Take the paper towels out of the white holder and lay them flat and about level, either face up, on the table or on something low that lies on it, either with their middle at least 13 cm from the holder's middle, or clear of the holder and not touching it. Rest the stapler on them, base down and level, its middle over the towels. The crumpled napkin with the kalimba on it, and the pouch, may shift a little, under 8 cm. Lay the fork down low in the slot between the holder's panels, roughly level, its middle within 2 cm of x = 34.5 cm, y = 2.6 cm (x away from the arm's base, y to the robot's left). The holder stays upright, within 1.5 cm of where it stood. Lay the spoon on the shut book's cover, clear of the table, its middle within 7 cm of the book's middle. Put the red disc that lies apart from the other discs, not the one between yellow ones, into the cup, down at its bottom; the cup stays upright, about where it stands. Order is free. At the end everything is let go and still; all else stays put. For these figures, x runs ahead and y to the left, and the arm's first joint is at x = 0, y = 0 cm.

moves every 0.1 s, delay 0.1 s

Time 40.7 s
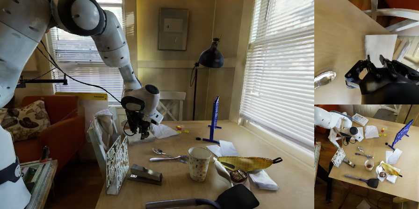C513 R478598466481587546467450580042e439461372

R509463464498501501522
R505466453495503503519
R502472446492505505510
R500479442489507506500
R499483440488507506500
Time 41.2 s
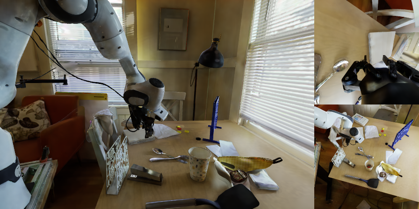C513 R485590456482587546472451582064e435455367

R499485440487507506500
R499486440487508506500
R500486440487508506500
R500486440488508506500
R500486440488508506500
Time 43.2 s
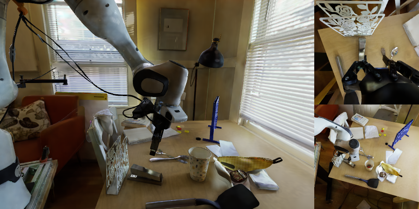C513 R498581392478597514518490598064e423444353

R493489473493503503500
R493490474493503503500
R494490475493503503500
R494490476494503503500
R495489477494503503500
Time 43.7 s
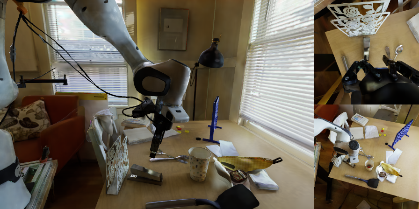C513 R498581387477597511521494597064e423444352

R495489477494502502500
R496489478494502502500
R495489481495502502500
R494490484496501502500
R494490486496501502500
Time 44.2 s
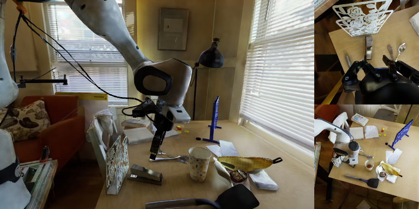C513 R499580384477597510524496597064e423443351

R494491487496500502500
R493491487496500502500
R493491487496500502500
R495491489497501502500
R497493493
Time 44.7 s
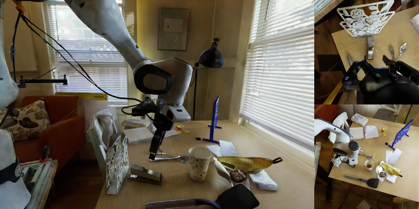C513 R498579382476597508524498597064e422443351

R498497497
hold
R499502501
R499503501
R499503501
R499503501
R499503501
R500502501
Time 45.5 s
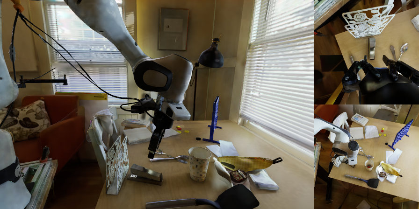C513 R497577380475597506525500597064e421442350

R501502501
R501502501
R501502501
R498513502
R495525503
R492537504
R491545505
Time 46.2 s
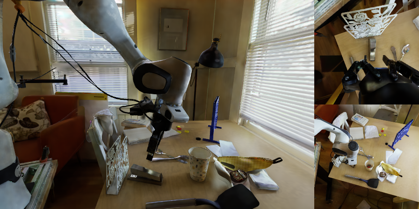C513 R496580380474596506524501597064e422443351

R491547506
R492543507
R495536507
R496529508
R498523508503501499500
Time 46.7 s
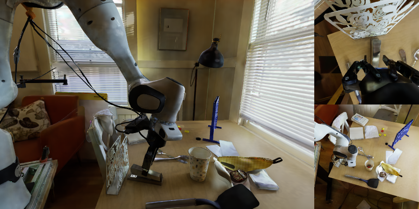C513 R491597380474596504524503597064e429447354

R499518508503501499500
R499515508503501499500
R500512507503500498500
R499511507503500498500
R499511507503500499500
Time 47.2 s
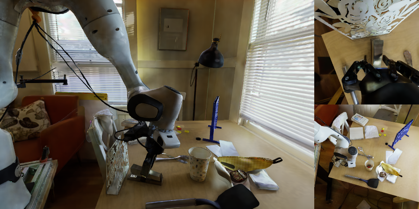C513 R490602381474596504524503597064e433450355

R499511507503501499500
R500510507503501499500
R501508507503501499500
R501505506503500499500
R502503506503500499500
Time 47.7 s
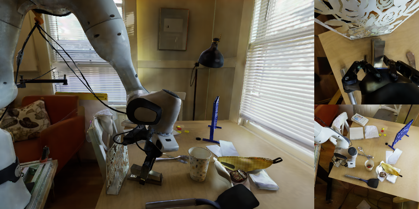C513 R489605381474596503524503597064e434451356

R502501507503500498500
R502501507503500498500
R502501506503500499500
R501501505
R501501502
